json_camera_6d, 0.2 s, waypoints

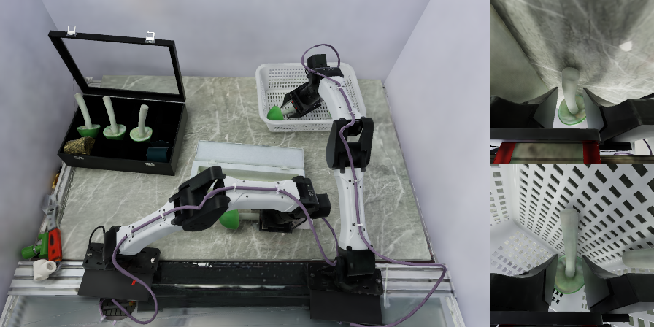R 152 -188 1148, -27 16 95, 51 86 -1, 41. L 34 159 966, -29 29 91, -4 95 -31, 44. Camera 939, 2 -50 -87
{"right": {"position": [0.152, -0.188, 1.148], "rotation": [0.819, -0.481, 0.313, 0.508, 0.862, -0.006], "gripper": 0.041}, "left": {"position": [0.034, 0.159, 0.966], "rotation": [0.956, 0.128, 0.264, -0.041, 0.950, -0.310], "gripper": 0.044}}

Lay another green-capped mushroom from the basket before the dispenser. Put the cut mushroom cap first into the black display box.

{"right": {"position": [0.152, -0.188, 1.148], "rotation": [0.819, -0.481, 0.313, 0.508, 0.862, -0.006], "gripper": 0.038}, "left": {"position": [0.034, 0.159, 0.966], "rotation": [0.956, 0.127, 0.263, -0.041, 0.949, -0.312], "gripper": 0.040}}
